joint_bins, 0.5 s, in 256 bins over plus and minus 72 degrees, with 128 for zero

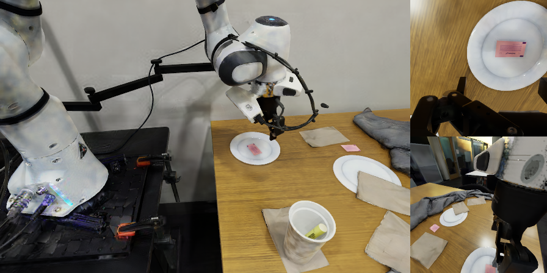R joints 10 31 8 -130 8 169 -12, 528 182 131, 10 12 -99, -34 94 9, 87. Camera 327 -367 572, 1 78 -63, 100 -6 -6

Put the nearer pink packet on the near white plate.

128 128 128 128 128 128 129 255
